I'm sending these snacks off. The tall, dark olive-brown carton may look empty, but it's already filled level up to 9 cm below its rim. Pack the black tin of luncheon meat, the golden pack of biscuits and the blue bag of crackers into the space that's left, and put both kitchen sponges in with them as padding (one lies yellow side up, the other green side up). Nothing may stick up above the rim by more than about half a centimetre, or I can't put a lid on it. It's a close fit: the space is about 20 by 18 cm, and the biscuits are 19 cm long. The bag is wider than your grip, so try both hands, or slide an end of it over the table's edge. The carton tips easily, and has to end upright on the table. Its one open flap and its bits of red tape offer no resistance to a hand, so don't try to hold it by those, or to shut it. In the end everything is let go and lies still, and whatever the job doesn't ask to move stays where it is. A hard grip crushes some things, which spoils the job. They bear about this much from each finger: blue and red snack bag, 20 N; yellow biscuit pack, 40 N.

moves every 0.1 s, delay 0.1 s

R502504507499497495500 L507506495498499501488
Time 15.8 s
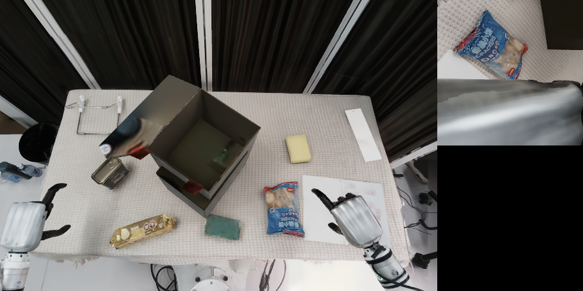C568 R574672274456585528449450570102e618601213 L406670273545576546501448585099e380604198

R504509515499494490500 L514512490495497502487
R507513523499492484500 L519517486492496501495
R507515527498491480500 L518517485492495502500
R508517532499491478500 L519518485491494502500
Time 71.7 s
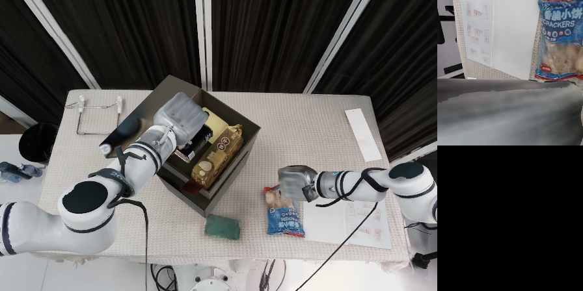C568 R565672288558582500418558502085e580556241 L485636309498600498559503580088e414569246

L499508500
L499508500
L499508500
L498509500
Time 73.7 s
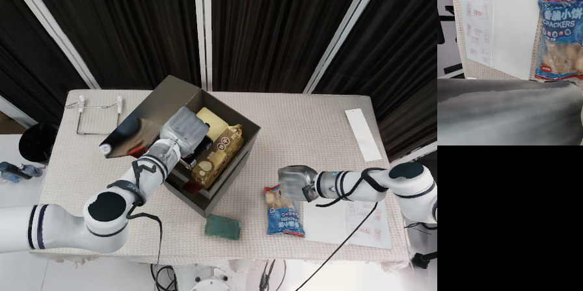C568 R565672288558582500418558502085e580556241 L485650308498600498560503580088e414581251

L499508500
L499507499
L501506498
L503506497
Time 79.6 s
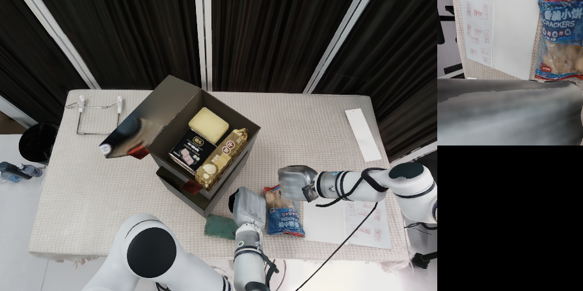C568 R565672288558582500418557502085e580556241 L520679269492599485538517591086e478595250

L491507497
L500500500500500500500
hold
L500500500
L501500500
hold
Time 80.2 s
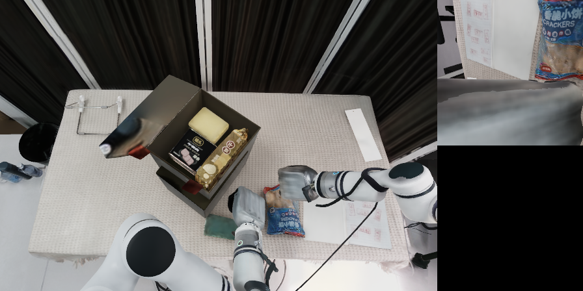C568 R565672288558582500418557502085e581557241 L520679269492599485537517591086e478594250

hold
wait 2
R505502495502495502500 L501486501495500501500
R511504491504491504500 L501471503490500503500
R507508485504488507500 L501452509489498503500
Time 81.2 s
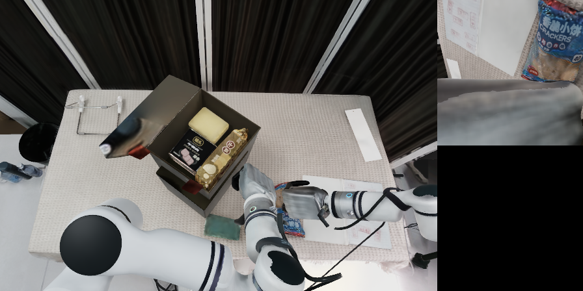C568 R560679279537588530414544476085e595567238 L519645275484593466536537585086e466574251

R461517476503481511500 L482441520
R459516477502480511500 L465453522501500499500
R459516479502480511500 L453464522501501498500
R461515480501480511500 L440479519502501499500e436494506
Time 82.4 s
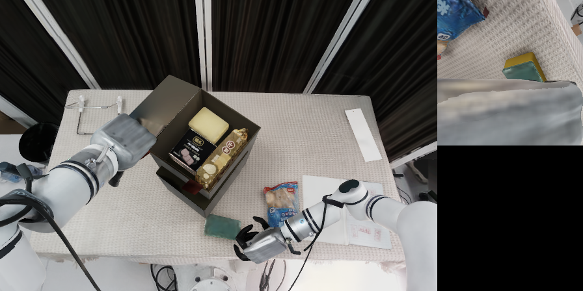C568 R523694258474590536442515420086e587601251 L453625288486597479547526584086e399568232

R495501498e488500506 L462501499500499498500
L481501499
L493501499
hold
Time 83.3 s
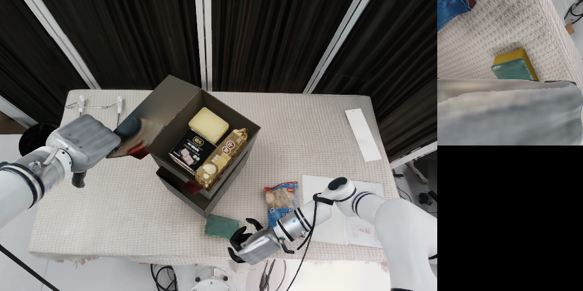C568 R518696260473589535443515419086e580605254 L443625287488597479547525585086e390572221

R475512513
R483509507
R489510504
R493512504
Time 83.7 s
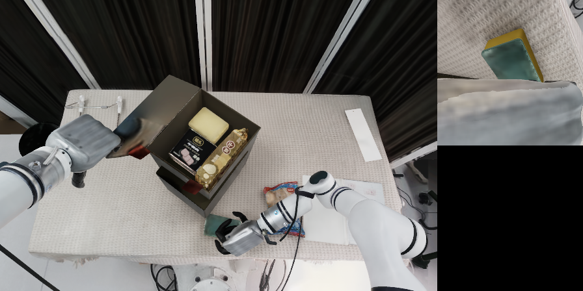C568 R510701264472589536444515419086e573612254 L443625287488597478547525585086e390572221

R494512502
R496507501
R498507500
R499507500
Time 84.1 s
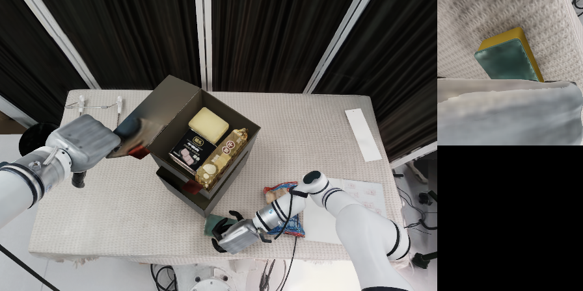C568 R509704265472589536444515419086e571616253 L443625287488597478547525585086e390572221

R500508499
R500508499
R501506499
R501505499
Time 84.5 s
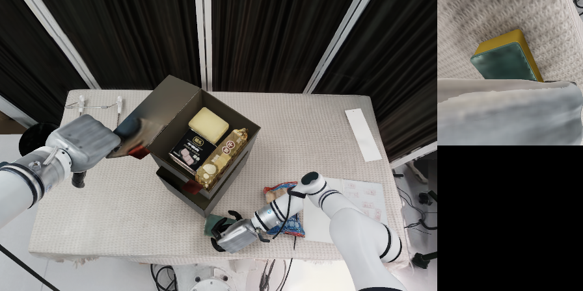C568 R508706265472589536443515419086e570619252 L443625287488597478547525585086e390572221

R501507499
R501506498
R501503498
hold
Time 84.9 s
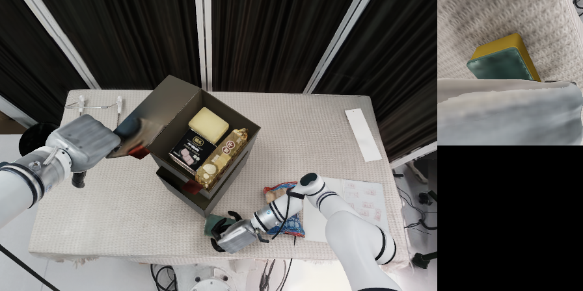C568 R508708265472589536443515419086e569621252 L443625287488597478547525585086e390572221

hold
hold
hold
R501500499500500499460
R501500500500500500460
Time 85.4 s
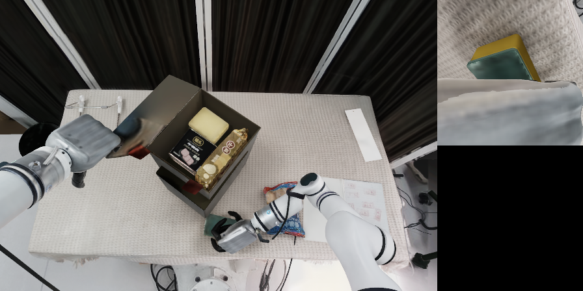C568 R509708265472589535443514419064e569621252 L443625287488597478547525585086e390572221

R501500502501500500466
R500500500500500500474
R499500499500500500474
R500500501500500500474
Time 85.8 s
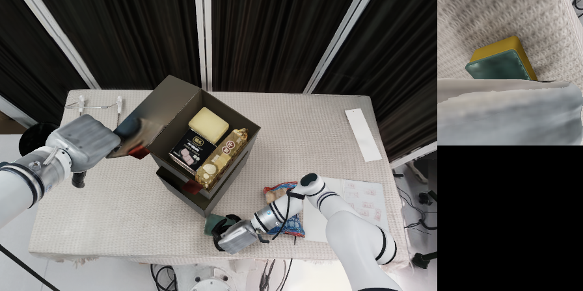C568 R509708265472589535443515419060e569621252 L443625287488597478547525585086e390572221

hold
hold
hold
hold
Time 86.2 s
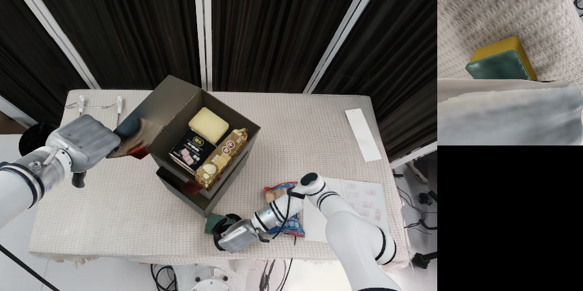C568 R509708265472589536443515419060e570621252 L443625287488597478547525585086e390572221

R502497498
R504495497
R506492498
R507491497
R505494499
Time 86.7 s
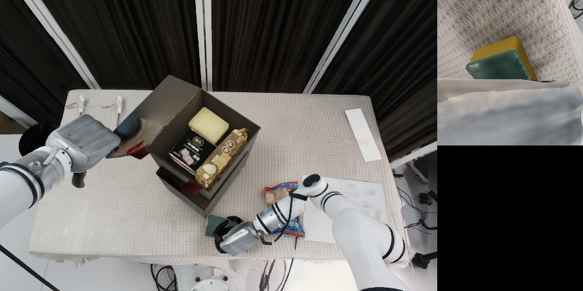C568 R510705263472589535443514419060e572618253 L443625287488597478547525585086e390572221

R503498502
R501500502
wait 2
R505486499
R509472497
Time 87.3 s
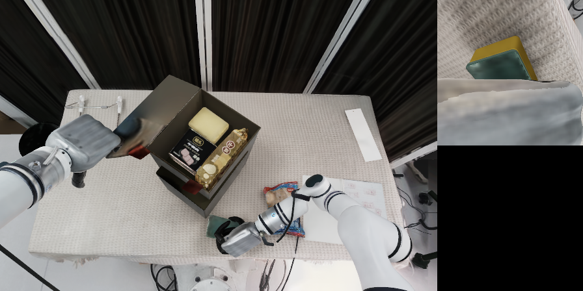C568 R511703262472589535444514419059e575612253 L443625287488597478547525585086e390572221

R514457500501502500490
R517450503502503501490
R519442507503505502490
R521438508504505503490
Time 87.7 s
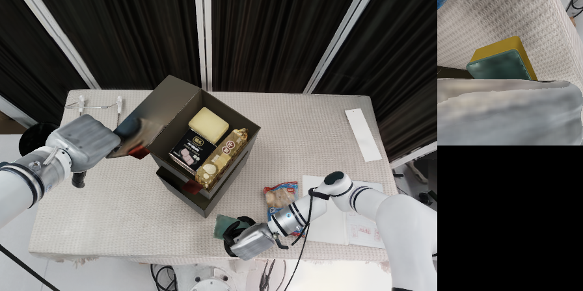C568 R518684262472589537441515421059e582594253 L443625287488597478547525585085e390572221

R520435511504506503490
R519435512504507503490
R515435516504507503490
R513436519504507503490
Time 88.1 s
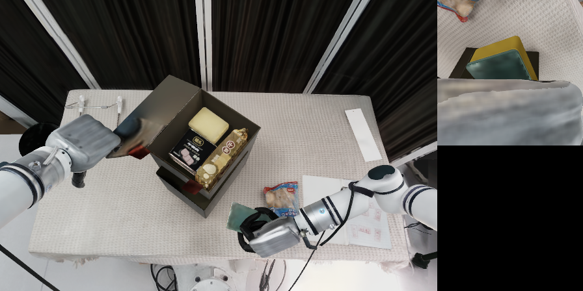C568 R526659266473586543434516427059e590574246 L443625287488597478547525585085e390572221

R506440526505507503490
R502445531504507502490
R491453542504507501490
R483460550505507501490
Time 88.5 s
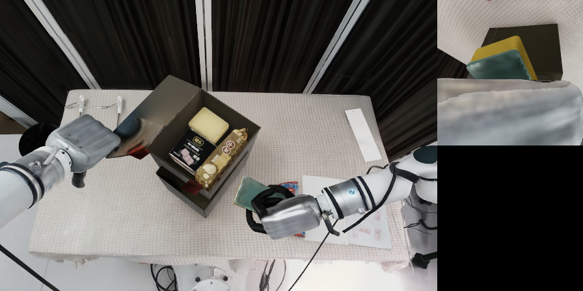C568 R525635281477583551425518436059e588563241 L443625287488597478547525585085e390572221

R472473554505507501490
R466485555503507501490
R462492554502507500490
R460494553502507499490
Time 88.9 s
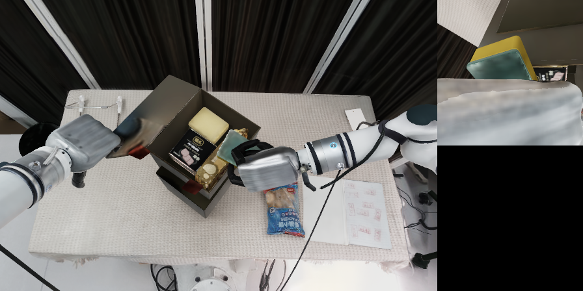C568 R512629304483581556418520446059e579565247 L443625287488597478547525585085e390572221

R460496548502508499490
R462498544502508499490
R470500532502508499490
R477500524502509499490
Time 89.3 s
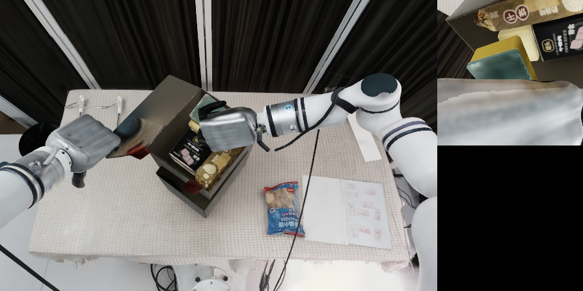C568 R500628319491580559413522456058e570569252 L443625287488597478547525585085e390572221

R489501511500506499490
R496500503
hold
hold
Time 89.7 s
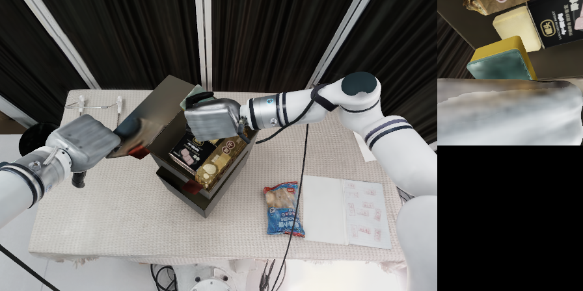C568 R497628321494580560411523460058e566570253 L443625287488597478547525585085e390572221

hold
R501514503501497499490
R501525505502495498490
R502524502501496498490
R501518501
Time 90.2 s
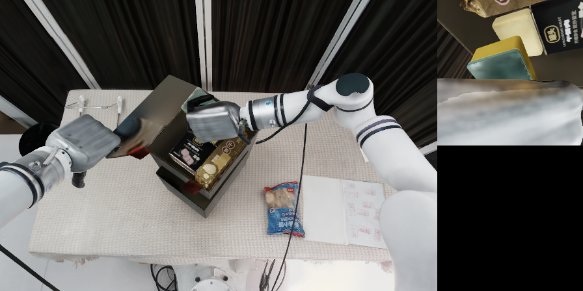C568 R497635323493579561414526457058e565576255 L443625287488597478547525585085e390572221

R502516503
R502517502
R501513501
R500510501
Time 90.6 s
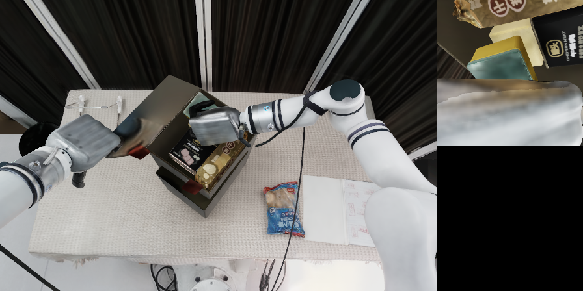C568 R498640324493579561414526457058e564580257 L443625287488597478547525585085e390572221

R501509501
R501508501
R501507501
R500505501
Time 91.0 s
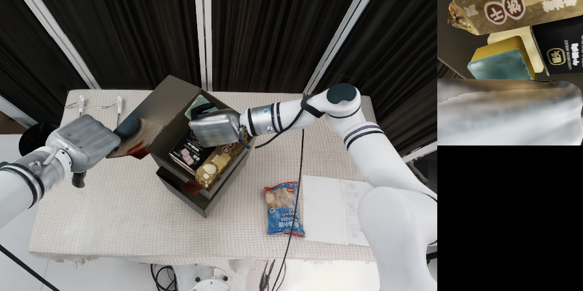C568 R498643325493579561414526457058e564583257 L443625287488597478547525585085e390572221

R500506500
R500506499
R500504499
R500502500
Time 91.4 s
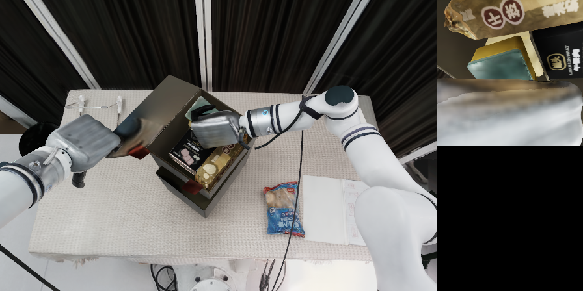C568 R498645324493579561414526456058e564584258 L443625287488597478547525585085e390572221

hold
hold
hold
hold
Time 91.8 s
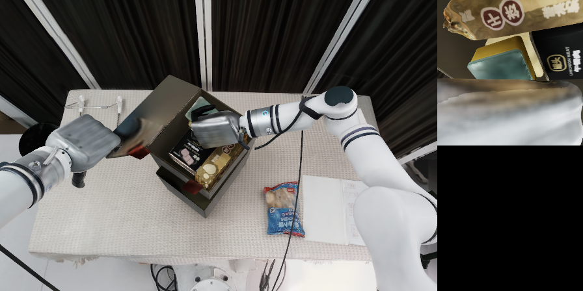C568 R498645325493579561414526457058e564585258 L443625287488597478547525585085e390572221

R500501499500500500528
R499501499500500500528
R500500500500500500519
R500499501500500500506
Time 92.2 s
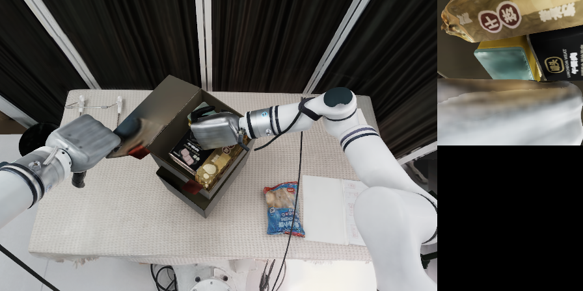C568 R498646324493579561414526456072e564585258 L443625287488597478547525585085e390572221

hold
R499502499
R500501499
hold
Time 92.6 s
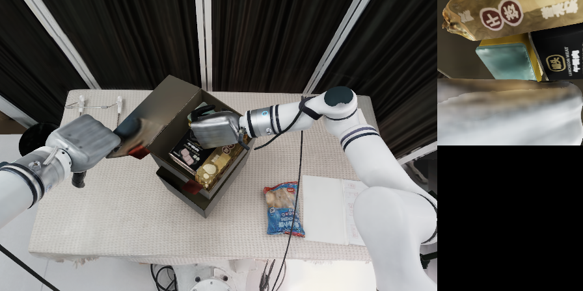C568 R498646324493579561414526456073e564584258 L443625287488597478547525585085e390572221

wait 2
R500493499
R499486499
R499472499
R500463498
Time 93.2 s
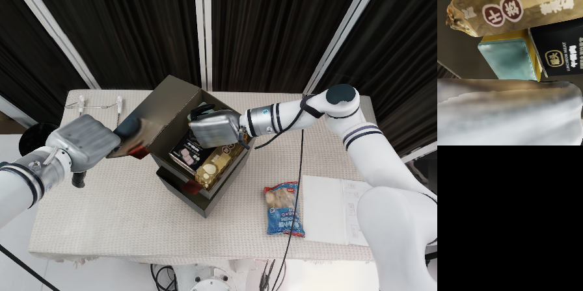C568 R498641324493579560414525456073e565580257 L443625287488597478547525585085e390572221

R504458495
R508459493
R520472483499503498500
R529484475498505496500
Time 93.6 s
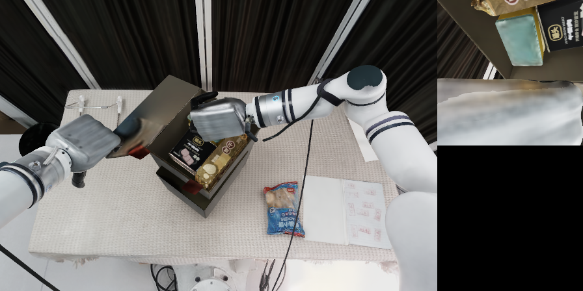C568 R503626318495580559413526458073e570566249 L443625287488597478547525585085e390572221

R540494467496508494500
R546497463496510493500
R549507460495512492500
R548514460495513491500
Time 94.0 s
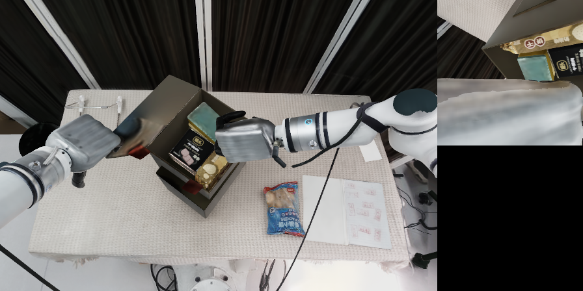C568 R521628302512584553411533468073e578551236 L443625287488597478547525585085e390572221

R542529463494514489500
R536539468494515489500
R529549473493515488500
R525554477493516488500
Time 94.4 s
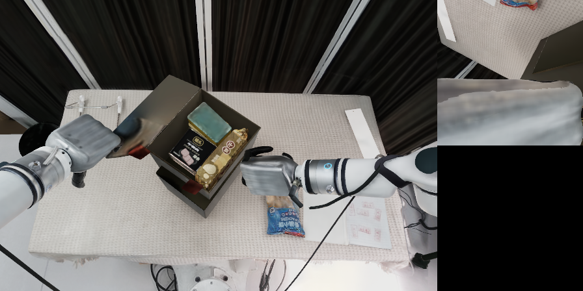C568 R534642291533584542412544481073e581547230 L443625287488597478547525585085e390572221

R519559479492516489500
R516562480491515489500
R513563482491514489500
R512564482490514490500
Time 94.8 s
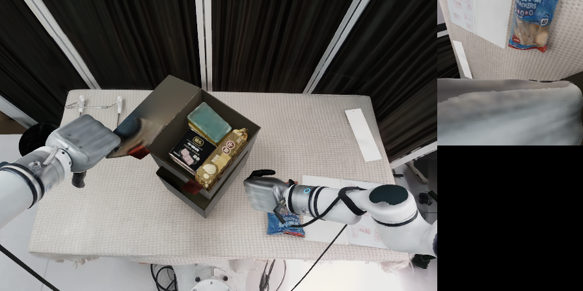C568 R542670283556580521419558496073e580556239 L443625287488597478547525585085e390572221

R510561483490513491500
R508556486491512492500
R505543490493510493500
R504532491494508494500
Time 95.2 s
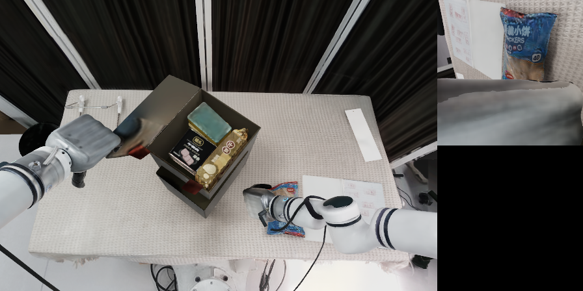C568 R546690278567574503426567501073e578568249 L443625287488597478547525585085e390572221

R501516496496504497500
R501505498
Re503502500
Re505502499
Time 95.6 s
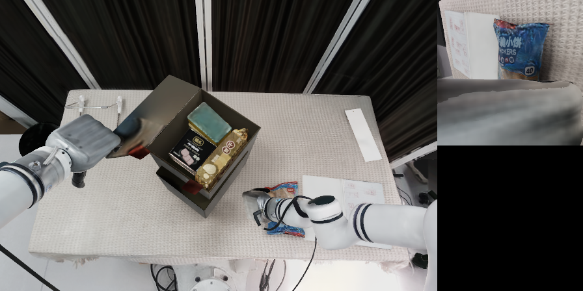C568 R546693278569573501427569500073e576572252 L443625287488597478547525585085e390572221

hold
hold
hold
hold
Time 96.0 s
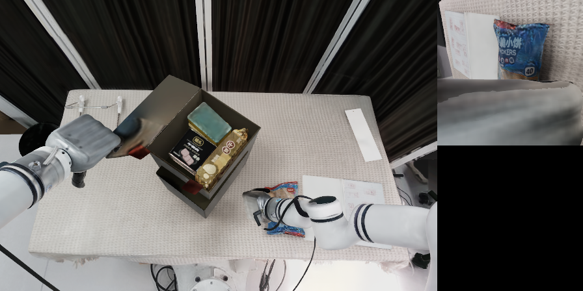C568 R546693278568573500427568501073e577573252 L443625287488597478547525585085e390572221

R500503500500500500485
R500506500500500500485
R500508500500500500495
R500507500
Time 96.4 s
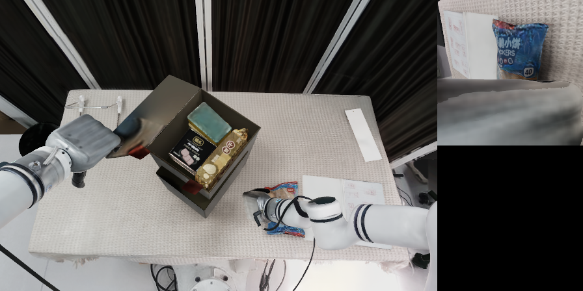C568 R546694277568573500427568501065e578575252 L443625287488597478547525585085e390572221

R500507500
R500508500
R500507500
R500507500
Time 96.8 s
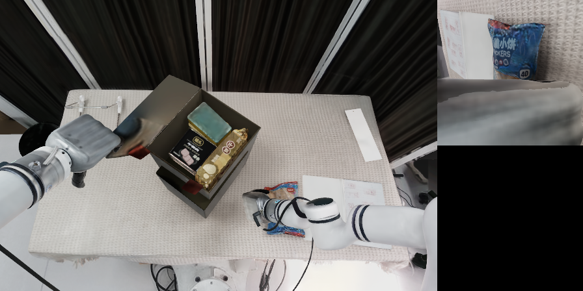C568 R546697277568573500427568501065e579578253 L443625287488597478547525585085e390572221

R500507500
R500508500
R500508500
R500508500
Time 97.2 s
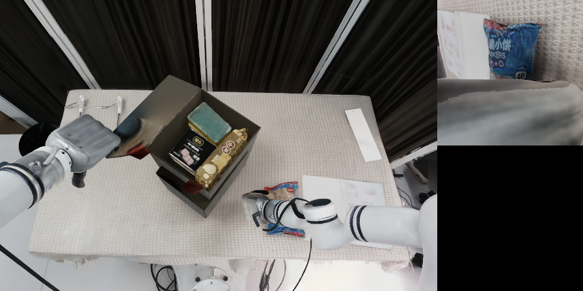C568 R547700278568573500427568501065e580581253 L443625287488597478547525585085e390572221

R500508500
R500506500
R500505500
R501506500
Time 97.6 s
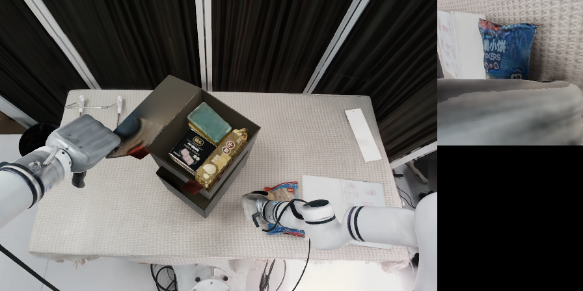C568 R547702278568573500427568501065e581584253 L443625287488597478547525585085e390572221

R501506500
R500505500
R499505500
R499505500
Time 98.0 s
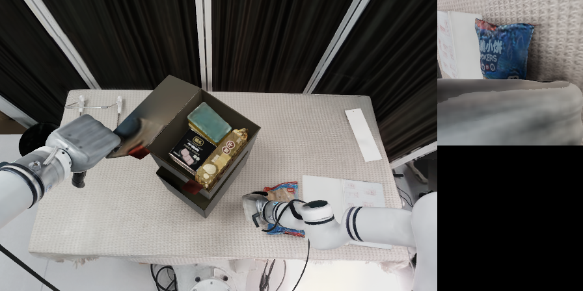C568 R547704278568573500427568501065e581586254 L443625287488597478547525585085e390572221

R500504500
R500504500
R500504500
R500504500
